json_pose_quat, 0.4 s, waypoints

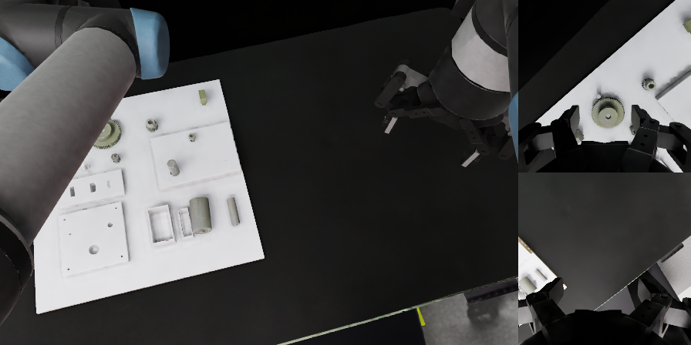R 334 -251 306, 1 1 -100, -67 -74 -2, 85. L 663 156 109, 0 0 -100, -66 -75 0, 60. Camera 149 4 760, 40 -11 -91, -26 -96 0
{"right": {"position": [0.334, -0.251, 0.306], "rotation": [0.007, -0.933, 0.360, -0.005], "gripper": 0.085}, "left": {"position": [0.663, 0.156, 0.109], "rotation": [0.001, 0.935, -0.354, 0.001], "gripper": 0.060}}

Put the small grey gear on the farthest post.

{"left": {"position": [0.623, 0.087, 0.059], "rotation": [-0.001, 0.963, -0.270, -0.001], "gripper": 0.034}}
